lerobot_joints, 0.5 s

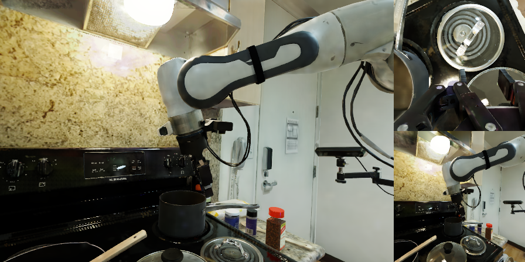R joints 0 14 9 -93 -17 92 -26, 571 11 265, -20 -29 -93, -64 76 -10, 45. Camera 344 513 418, 47 -88 1, -88 -47 5
{"j1.pos": 0.3, "j2.pos": 13.8, "j3.pos": 8.8, "j4.pos": -93.5, "j5.pos": -16.9, "j6.pos": 92.2, "j7.pos": -26.1, "grip.pos": 51}

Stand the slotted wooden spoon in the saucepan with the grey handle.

{"j1.pos": -5.6, "j2.pos": 6.2, "j3.pos": 4.3, "j4.pos": -103.3, "j5.pos": -13.5, "j6.pos": 96.6, "j7.pos": -26.2, "grip.pos": 51}
